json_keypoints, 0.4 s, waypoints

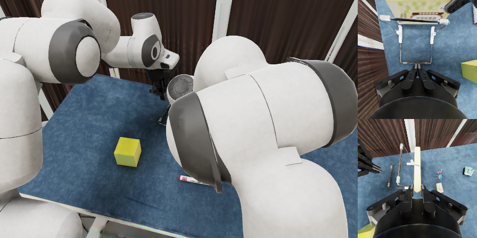R 550 33 124, 50 -2 -87, -13 -99 -5, 19. L 647 183 98, -2 -17 -99, -99 12 0, 1. Camera -99 -95 872, 63 18 -75, 28 -96 0
{"right": {"points": [490.4, 34.8, 228.1, 552.7, 51.8, 125.1, 547.7, 13.2, 123.1]}, "left": {"points": [649.9, 203.4, 215.9, 636.9, 184.4, 97.7, 657.9, 182.0, 97.6]}}

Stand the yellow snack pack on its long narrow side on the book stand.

{"right": {"points": [502.0, 35.0, 217.1, 564.8, 40.2, 114.5, 561.9, 20.0, 113.7]}, "left": {"points": [659.4, 201.6, 175.9, 646.3, 183.1, 57.7, 666.1, 180.1, 57.6]}}
